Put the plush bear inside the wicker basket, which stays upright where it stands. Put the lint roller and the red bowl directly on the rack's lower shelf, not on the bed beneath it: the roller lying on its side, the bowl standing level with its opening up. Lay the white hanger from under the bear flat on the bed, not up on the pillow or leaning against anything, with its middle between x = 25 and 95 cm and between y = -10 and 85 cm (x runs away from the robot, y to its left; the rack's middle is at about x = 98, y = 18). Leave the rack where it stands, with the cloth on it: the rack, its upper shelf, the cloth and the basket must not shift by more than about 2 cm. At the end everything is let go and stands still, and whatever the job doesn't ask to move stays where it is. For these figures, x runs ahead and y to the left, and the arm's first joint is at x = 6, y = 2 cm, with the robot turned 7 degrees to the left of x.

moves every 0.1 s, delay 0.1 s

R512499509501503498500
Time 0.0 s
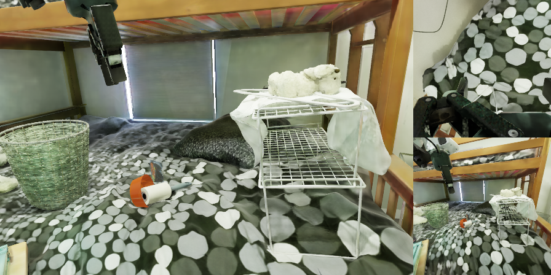C517 R463513359516599496455511589088e348453302

R523497519501505497500
R534496528502508495500
R531496526501507496500
R535496527501508496500
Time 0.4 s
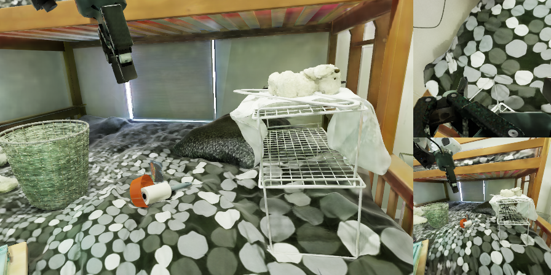C517 R467513363519598497458511590088e351451304

R538495527501509496500
R542494530501510495500
R535495524501508496500
R537495525501508496500
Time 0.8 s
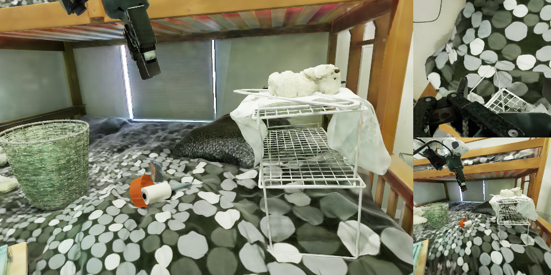C517 R476512371523597497465511593088e358446309

R539495526501509495500
R543494529501510494500
R536495523500508495500
R537495524500508495500
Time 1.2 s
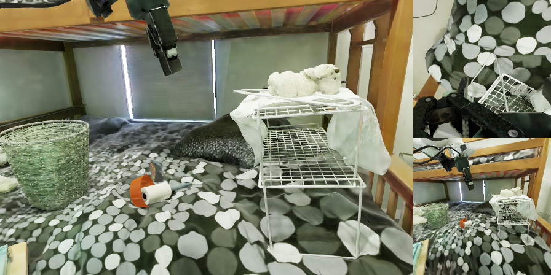C517 R485511378526596498472510595088e365443315

R540494525500509494500
R544493528501510493500
R537495523500508495500
R538496524500508495500
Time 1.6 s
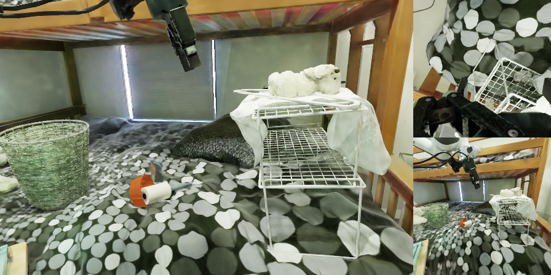C517 R495510387531595497480509598088e375441321

R541495526501509494500
R544494529501510494500
R537495524501508495500
R538496526501508495500
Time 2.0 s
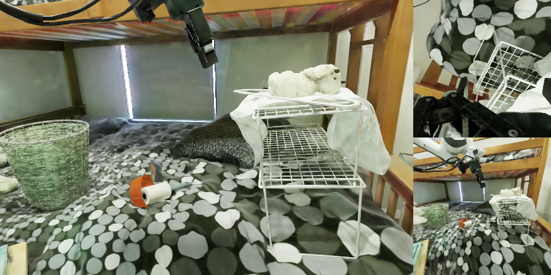C517 R504509394535594496488509599088e384440326

R541495527501509494500
R544494530502509494500
R537495526502508495500
R539496526502508495500
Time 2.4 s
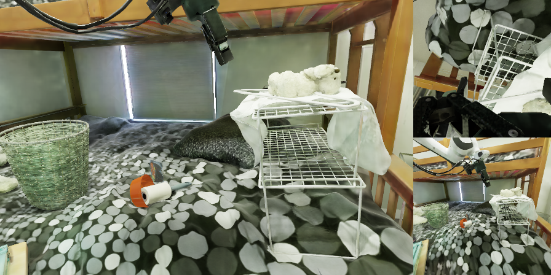C517 R514507401539592495496508600088e393440331

R541496527502508494500
R544495530502509494500
R537496526501508495500
R538496527502508495500
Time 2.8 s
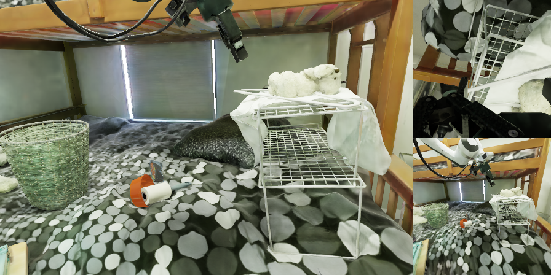C517 R524506409543590494503506600088e403442335

R538496527501509496500
R539495529501510496500
R533496525501508497500
R530497524501508497500
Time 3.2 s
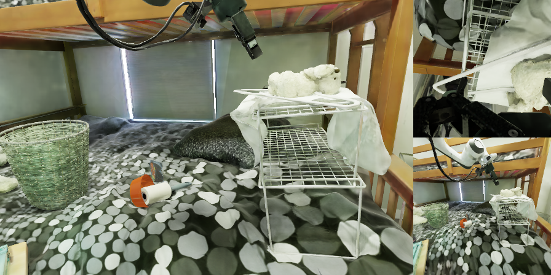C517 R534505416547588493510503599088e414445339

R527497520500507497500
R524497517500507497500
R521497515500506498500
R518498512500505498500
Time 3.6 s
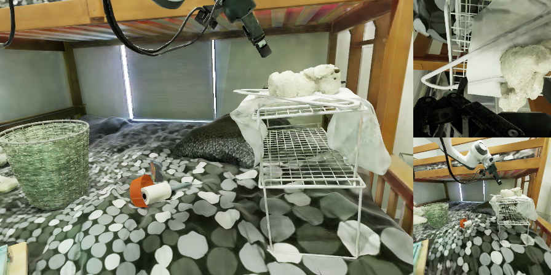C517 R541505422550586491515501599088e421450344

R516498509500505498500
R514498507499504498500
R512498506499504498500
R511499505499504499500
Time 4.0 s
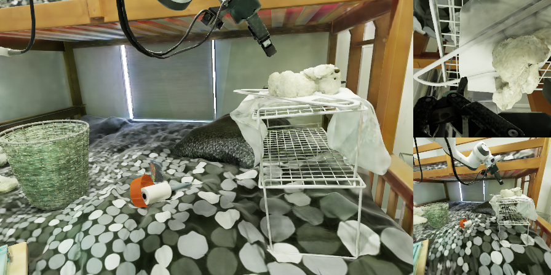C517 R545504425551586491518500598088e426453346

R511499505499504499500
R509499503499504499500
R507499501498503499500
R505500499498503499500
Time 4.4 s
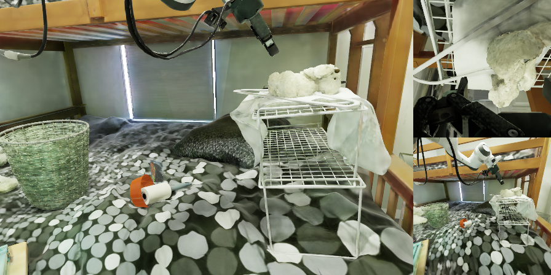C517 R547504427551586491519499598088e428455348

R504500498498503499500
R503500497498503499500
R503500497498502499500
R502500498
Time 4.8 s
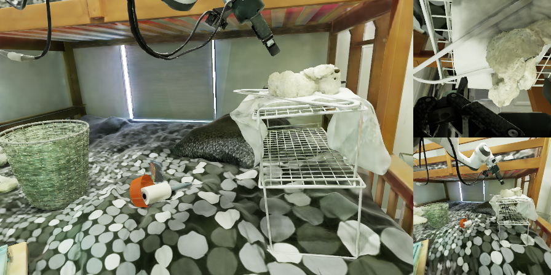C517 R547504427551585490521500598088e429455349

hold
hold
hold
hold
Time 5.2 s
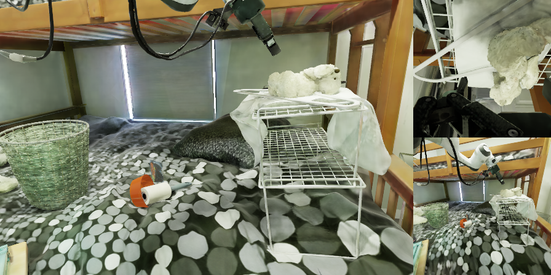C517 R548504427552585488521500598088e429456350

hold
R503511504500501500500
R506521509500502500500
R509529512500503500500
R511532514
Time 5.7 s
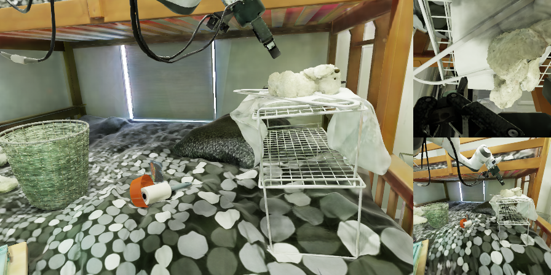C517 R548506427551585487523501597088e429456350

R513529511501502500500
R514524509
R515519505
R514515504
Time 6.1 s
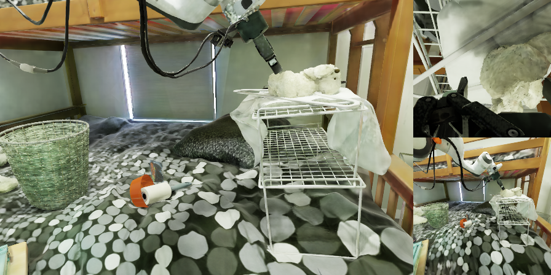C517 R551516430550585484526502597088e434461354

R511509504
R510507503
R509506503
R508505503
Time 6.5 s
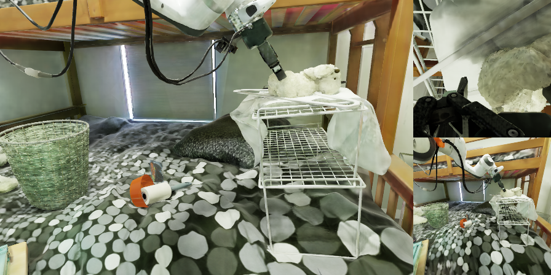C517 R553520430550585484526502596088e435463355

R508506503
R508507503
R508506503
R507506503
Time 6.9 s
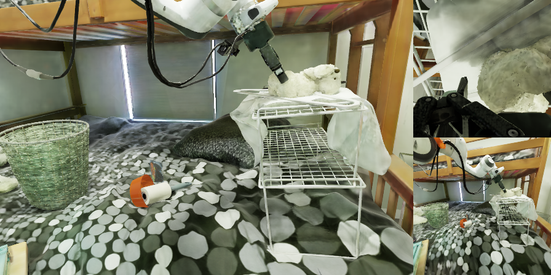C517 R555522429550585484526503596088e436464355

R506504503
R506503503
R505503503
R505502503
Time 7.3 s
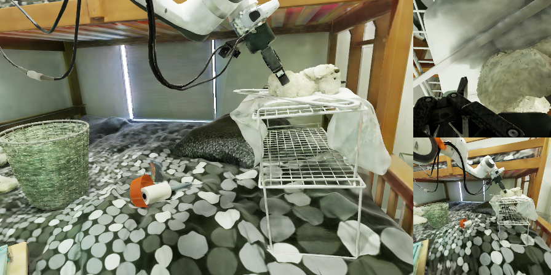C517 R555523429550585484526502596088e437464355

R505502503
R505502503
R504502503502499499460
R503502502502499499460
R502501501501500500460
R501502499500500500460
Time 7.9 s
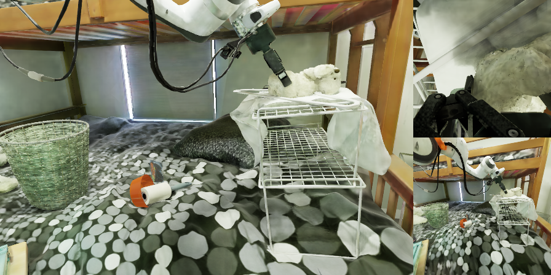C517 R556523431551585486525500597072e437465355

R500503498500500500460
R499503498500500500460
R499503498500500500460
R499503498
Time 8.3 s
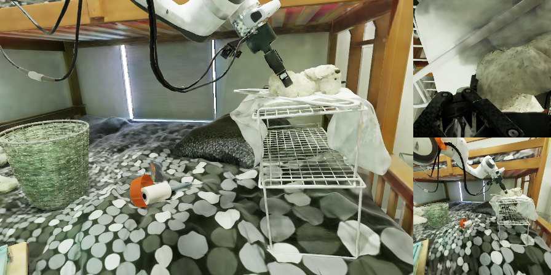C517 R557523430552585486525500597066e437464355

R499503498
R499503499
R498503499
R498502499
R498502499
R498502499
R498502499
R498502499
R498502499
R498502499
R498502499
R498502499
R496486499
R494470499
R485455500499499502490
R477441501499498503490
R462447504497495505490
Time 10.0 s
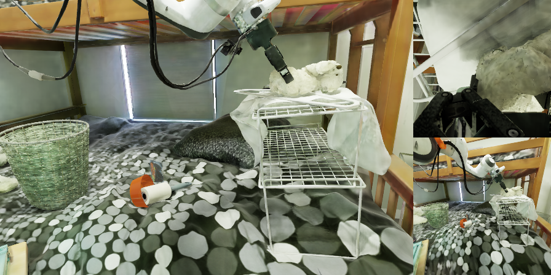C517 R557520430552584486526499597066e437464355

R450459506496493507490
R443472507496491508490
R440484505495491509490
R438490502495490509490
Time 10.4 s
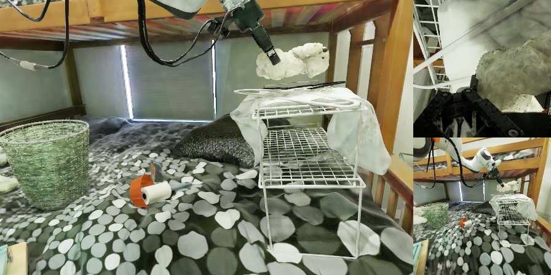C517 R547508433550586487521502598066e431459354

R437493500494490509490
R449492497495492507490
R449492497495492507490
R446492497495492507490
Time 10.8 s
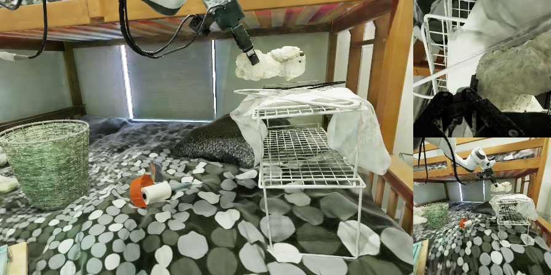C517 R533508435546588487514507599066e425454351

R441493499495491508490
R450491498496492507490
R449490498496492507490
R447490498495491508490
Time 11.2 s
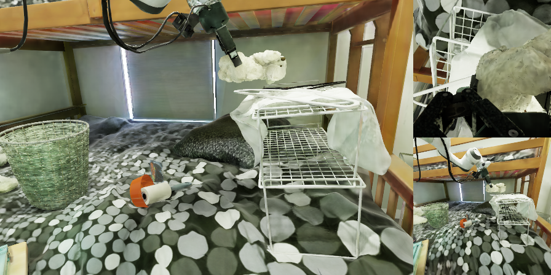C517 R521509436543589487507511599066e420451349

R442491499495491508490
R451491499496492507490
R450490499496492507490
R448491499495491507490
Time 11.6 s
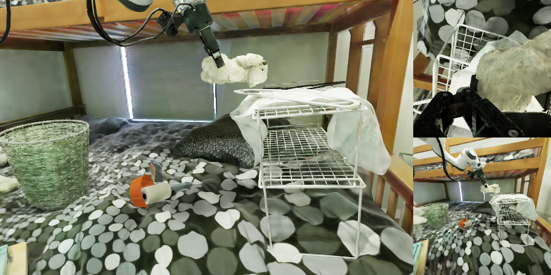C517 R509510437539591486500515599066e415448348

R443491500495490508490
R452490499496492507490
R451490499496492507490
R449490499496491507490
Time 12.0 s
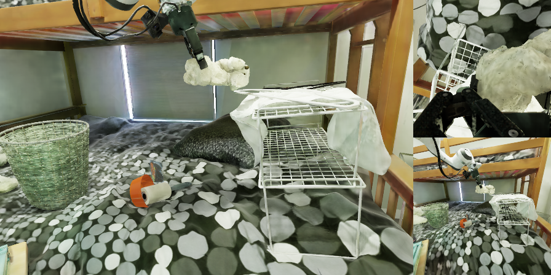C517 R497511439535592484493519598066e410446346

R444490500496490508490
R452489499497491507490
R451489499496491507490
R449489498496491507490
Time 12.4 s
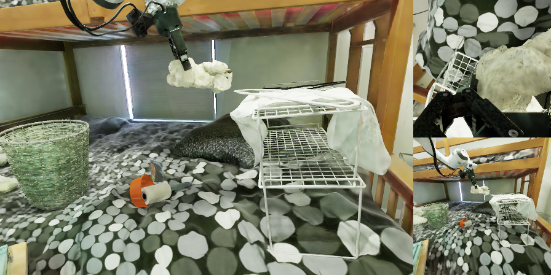C517 R487511440532593484487521597066e407445345

R444490500496490508490
R453490500497492507490
R452489499496491507490
R450489499496491507490
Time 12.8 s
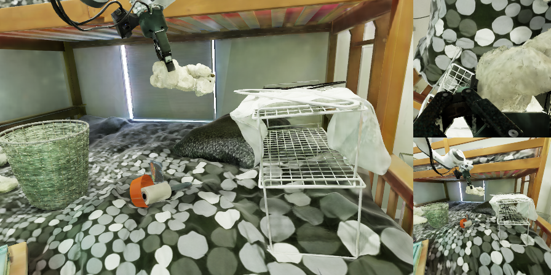C517 R473512441529594482479524595066e403444344

R444490500496490508490
R453489500497491507490
R452489499497491507490
R450489499496491508490
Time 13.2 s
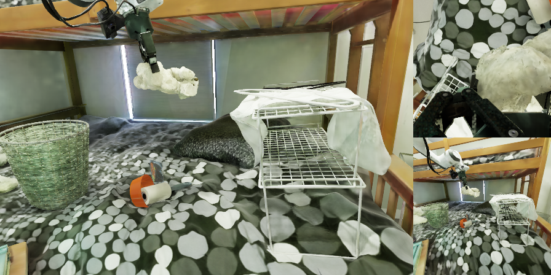C517 R461513442525595481471526592066e400443344

R445489500496490508490
R454489500497491507490
R452489500497491507490
R450489499496490508490
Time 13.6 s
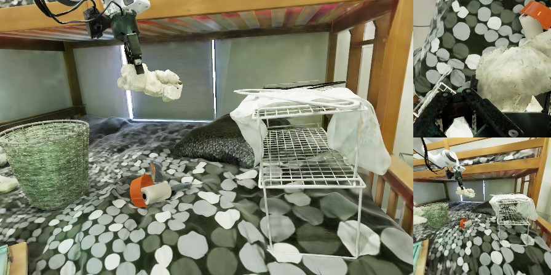C517 R450513444522595479464528589066e398443344

R445489500495490509490
R454488499496491507490
R453488500497491508490
R451488501497491508490
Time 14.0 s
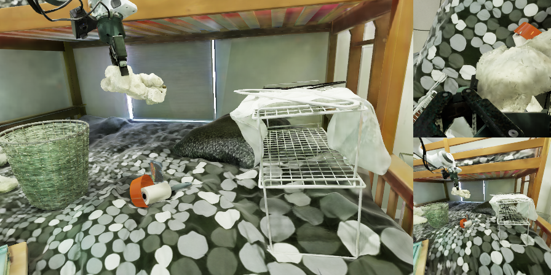C517 R439514444520595476458530586066e396443344

R446488502496490509490
R454487501497491508490
R453487503496491508490
R451488504496490509490
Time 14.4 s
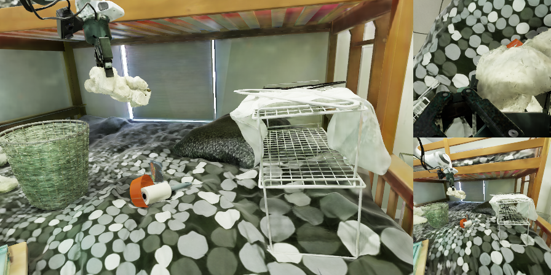C517 R426515445517595474451531582066e395443345

R446488505496490510490
R454488505497491510490
R454487505496491510490
R451487506496491510490
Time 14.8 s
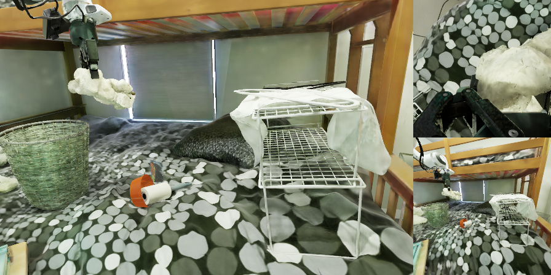C517 R414515446515595472444531577066e394443346

R446488507495490511490
R454488506496491509490
R453490506496492509490
R451491506496492510490
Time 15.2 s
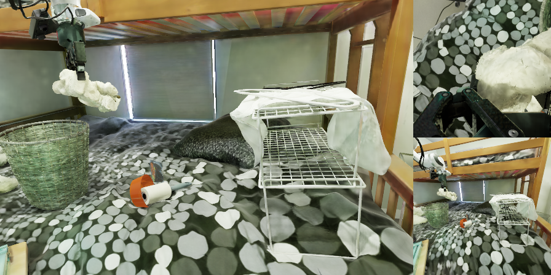C517 R402516447512595470437531571066e394444349

R445492506495492510490
R454491505496494509490
R453493505496494509490
R452495504496494509490
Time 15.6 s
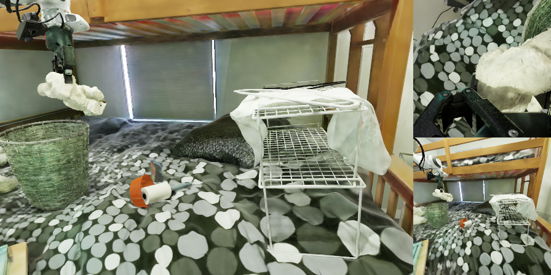C517 R391518449510594468431530566066e395446353

R449497504495494509490
R455495503496495508490
R458494503496496508490
R464493503496496507490
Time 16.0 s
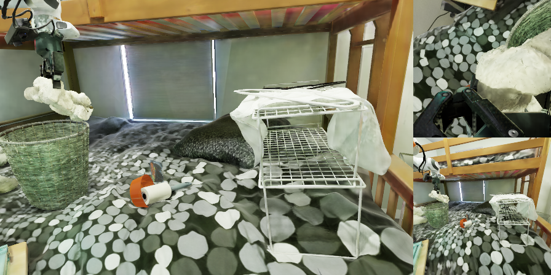C517 R381521450508594466426528561066e395447357

R467492502496497507490
R470491502496497507490
R473490501497497506490
R476488500497498505490
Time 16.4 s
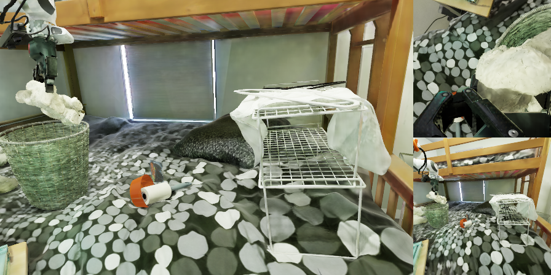C517 R373524451506593464423527558066e396449360

R478487500497498505490
R479487499498498505490
R480487500498498505490
R480488499498499504490
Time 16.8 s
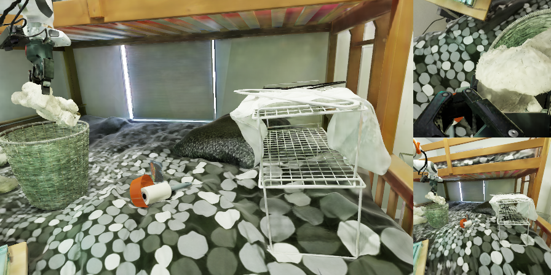C517 R370525452505593463421526556066e396451363

R482487500498499504490
R485486499498499504490
R487485499498499504490
R489484499498500504490
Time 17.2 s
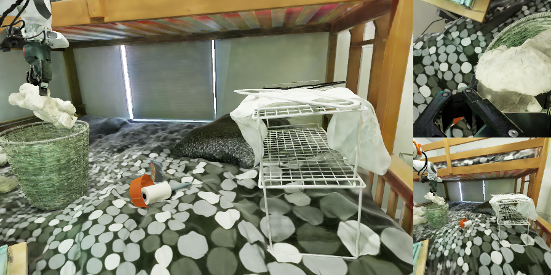C517 R367526452505593463421526555066e396451364

R489484499498500503490
R489484498498500503490
R490486498499500503490
R493491499
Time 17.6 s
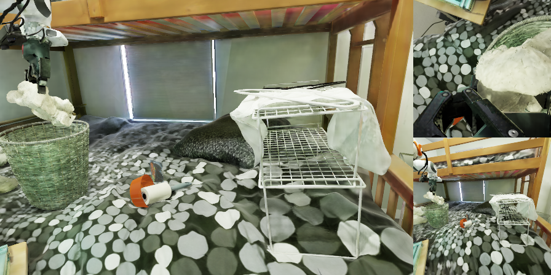C517 R366524452503592462420526555066e396452364

R497496499
hold
hold
hold
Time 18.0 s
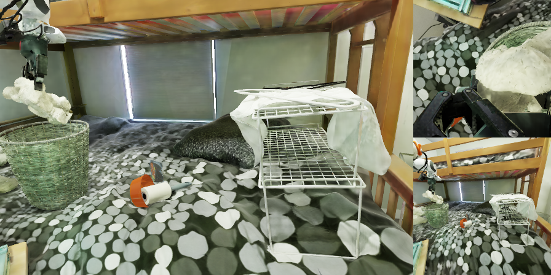C517 R364522452502592461420524555066e395452364

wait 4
R496514503
R492528505
R488542508
R489540509
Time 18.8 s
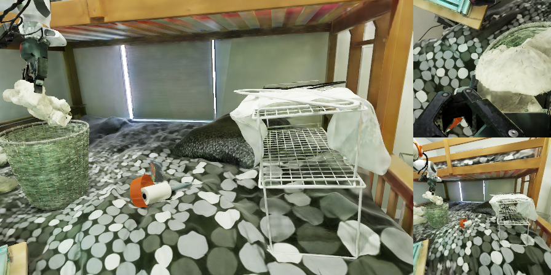C517 R363525452501592460420524555066e396452366

R491543510
R493544511502499498490
R494548512503499497490
R496540510503499497490
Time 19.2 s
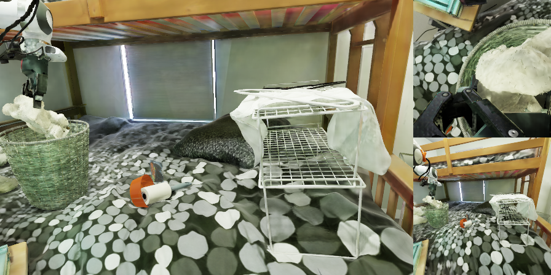C517 R359537453499591459420524555066e397455370

R498542509503499497490
R500544508503499497490
R501549508503498497490
R502541507503498497490
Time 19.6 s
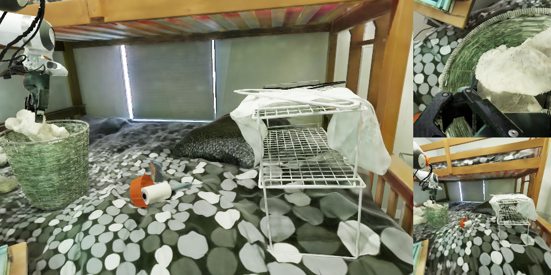C517 R357549455499591459420524555066e397458373

R503543506503498497490
R503545505503499497490
R504549505503499497490
R504539504503498497490
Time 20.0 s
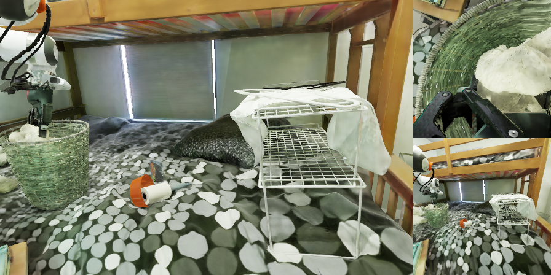C517 R356561455498591458420524555066e398462377

R504541504503498497490
R504543504504498497490
R504539504504498496490
R503540503503498497490
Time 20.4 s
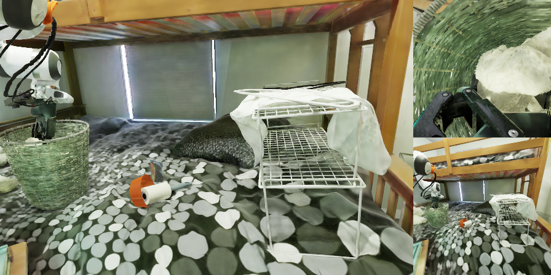C517 R356573455499591459420524555066e399465380

R503538504503498497490
R503531504503498497490
R503529504504498497490
R503525504504498497490
